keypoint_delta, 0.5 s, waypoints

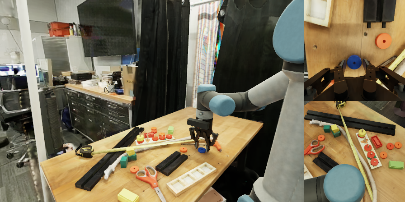R 236 413 683, 0 100 1, -76 -1 65, 43. Camera 437, 0 25 97, 100 2 0

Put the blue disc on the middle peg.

R500503500504500497497500503
